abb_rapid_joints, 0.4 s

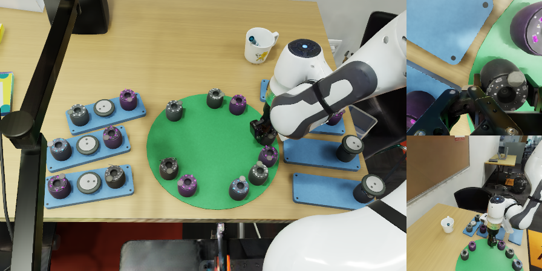R joints -38 59 22 -111 -61 158 8, 528 -83 26, 0 -1 -100, -40 92 0, 52. Camera -12 202 877, 53 -10 -84, -5 -100 9
MoveAbsJ [-37.8,59.1,22.1,-111.4,-61.0,158.3,8.1], vmax, fine, tool0;
g_MoveTo 52.4;

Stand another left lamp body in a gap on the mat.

MoveAbsJ [-37.9,59.0,22.1,-111.7,-61.1,158.4,8.1], vmax, fine, tool0;
g_MoveTo 81.8;
